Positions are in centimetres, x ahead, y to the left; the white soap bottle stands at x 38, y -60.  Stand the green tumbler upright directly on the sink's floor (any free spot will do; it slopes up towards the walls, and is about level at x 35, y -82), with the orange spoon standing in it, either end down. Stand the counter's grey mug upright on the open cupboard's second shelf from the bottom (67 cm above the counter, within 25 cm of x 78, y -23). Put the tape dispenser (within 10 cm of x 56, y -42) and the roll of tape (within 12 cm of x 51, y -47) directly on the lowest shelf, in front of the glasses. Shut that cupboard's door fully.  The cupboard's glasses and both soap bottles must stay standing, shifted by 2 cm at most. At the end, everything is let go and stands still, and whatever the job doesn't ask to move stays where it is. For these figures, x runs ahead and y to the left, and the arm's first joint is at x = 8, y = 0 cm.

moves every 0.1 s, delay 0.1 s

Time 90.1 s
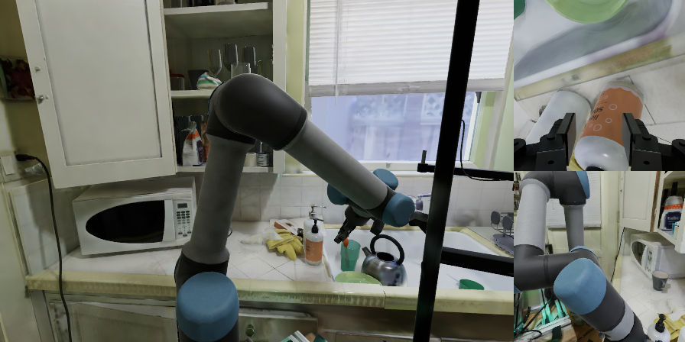C513 R568609458476584549444530423035

R417503441504492497500
R416510448504493497500
R419515456505493497500
R421519461505494496500
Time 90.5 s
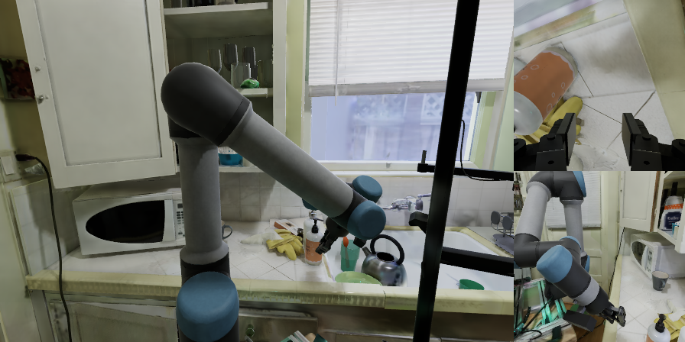C513 R549610443475583551450534420035

R429520468504494497500
R445517477503495497500
R464512486502497498500
R479508492
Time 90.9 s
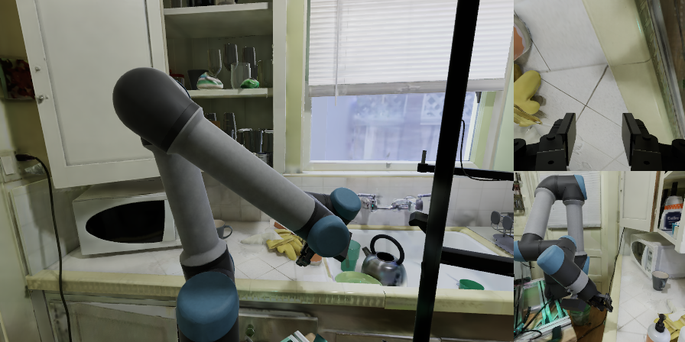C513 R531614434475581553455538419035

R489505496
R495503498
R498502499
R499501500
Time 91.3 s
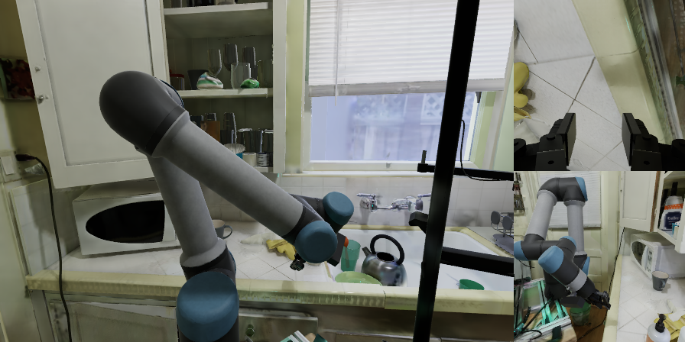C513 R529615433475581553456539419035

hold
R500500502501498499500
R502498509502494496500
R504497519505488492500
R505494532508480486500
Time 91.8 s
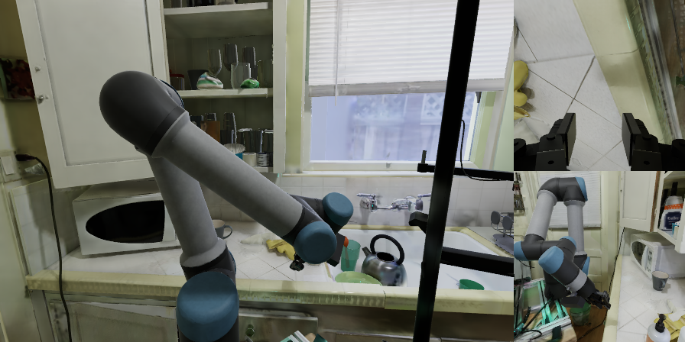C513 R529615433475581553458540419035

R506491546511471480500
R504489561515463475500
R499487575519456470500
R491485588522450466500
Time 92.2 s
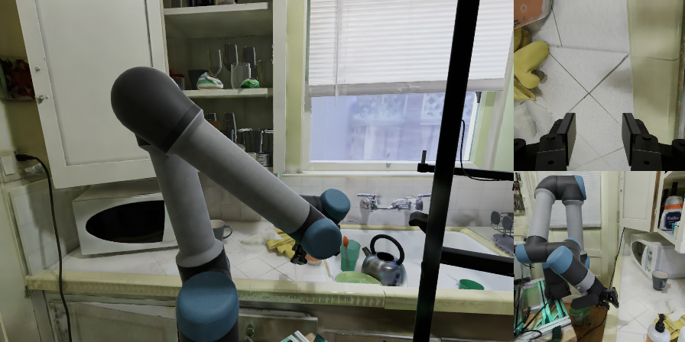C513 R529614445475579555487554417035

R481484599526445463500
R468483608529441460500
R454483613532438459500
R439484615535437459500
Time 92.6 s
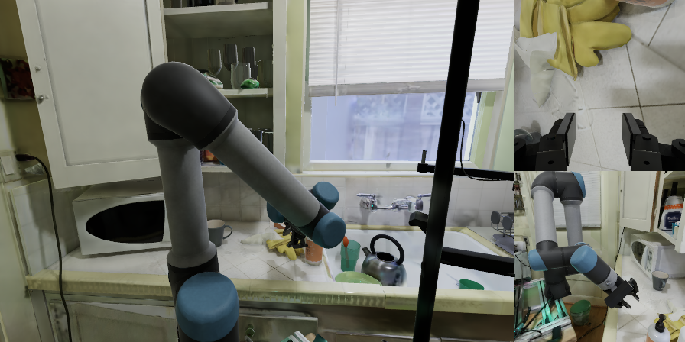C513 R524611465472575560534566433035

R449488588527451469500
R438489586529452470500
R428490582530452471500
R414491582533450470500
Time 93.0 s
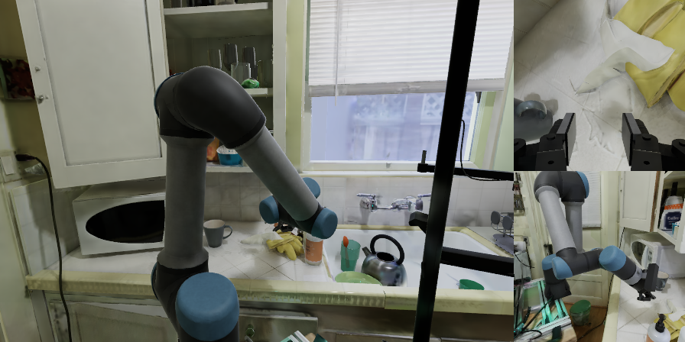C513 R508607490462567564577561482035

R404491579535449470500
R399493571536451471500
R401494560534456474500
R409496548531462478500
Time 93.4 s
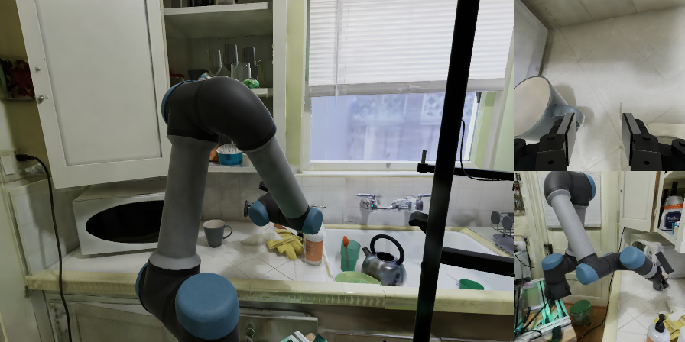C513 R485606507450558564586540532035

R423497536525469483500
R442498525519477488500
R462499516512485493500
R477499510507491496500
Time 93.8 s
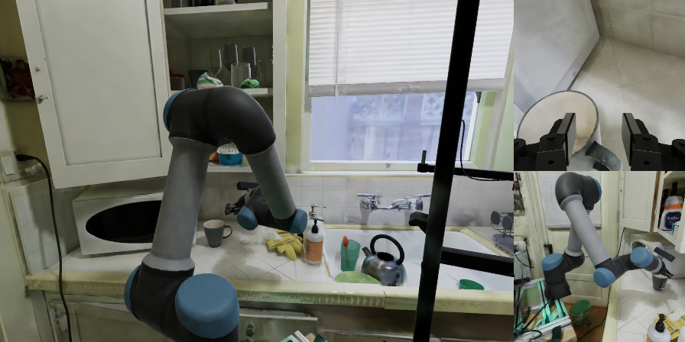C513 R468605514441552562579520558035

R488499506504496498500
R494499504502498499500
R497499503
R498499502
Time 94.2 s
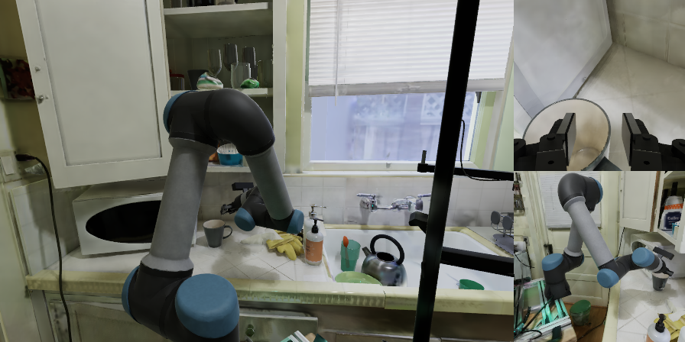C513 R465605515440551562577517561035

R498499502
hold
hold
hold
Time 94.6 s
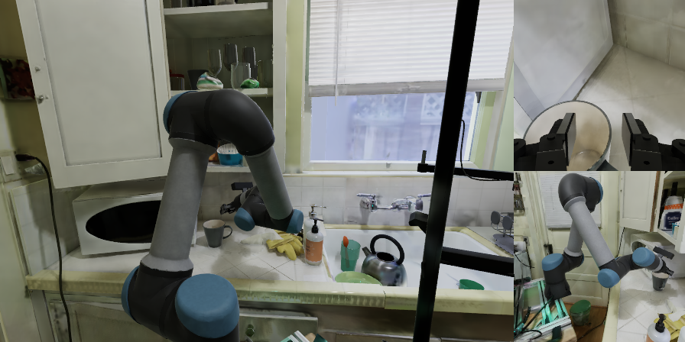C513 R465605515440551562577516562035

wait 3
R499505503500499500500
R496510506500498500500
R494514508500497500500
R492517510500496500500
